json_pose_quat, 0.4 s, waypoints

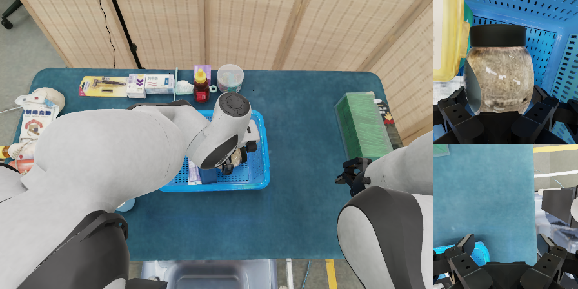R 333 -252 299, 0 0 -100, -100 -1 0, 85. L 496 11 46, -2 4 -100, -95 -31 0, 85. Camera 215 15 826, 39 2 -92, 10 -99 2
{"right": {"position": [0.333, -0.252, 0.299], "rotation": [0.002, -0.711, 0.703, 0.001], "gripper": 0.085}, "left": {"position": [0.496, 0.011, 0.046], "rotation": [0.012, -0.810, 0.585, 0.020], "gripper": 0.085}}

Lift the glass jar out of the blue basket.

{"left": {"position": [0.498, 0.011, 0.046], "gripper": 0.043}}
